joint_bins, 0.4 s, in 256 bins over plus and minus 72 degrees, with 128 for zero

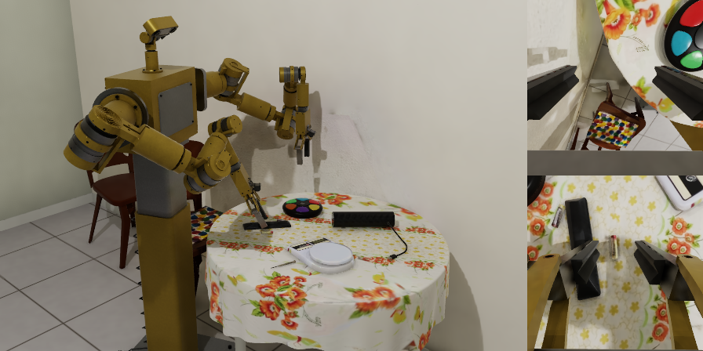R joints -39 109 27 -77 15 105 64, 332 49 53, 41 14 -90, 32 -95 0, 47. L joints 33 49 -62 -115 -77 136 -69, 356 487 143, 3 2 -100, -1 -100 -2, 91. Camera 929 -1620 875, -32 88 -34, 94 34 0

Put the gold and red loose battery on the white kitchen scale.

128 130 132 143 127 121 127 82 128 128 128 128 128 128 128 255
